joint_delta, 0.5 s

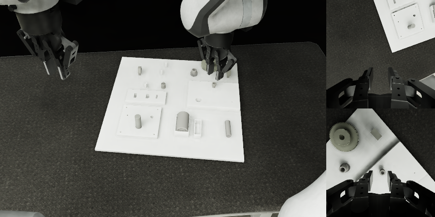R joints 0 25 7 -118 -6 141 21, 582 -185 76, -2 -2 -100, -82 -58 3, 27. L joints 4 -20 -10 -144 -4 125 -18, 420 200 257, 0 0 -100, -51 -86 0, 27. Camera -124 14 706, 67 -4 -74, -8 -100 -1

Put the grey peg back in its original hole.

R534428529441513483555499
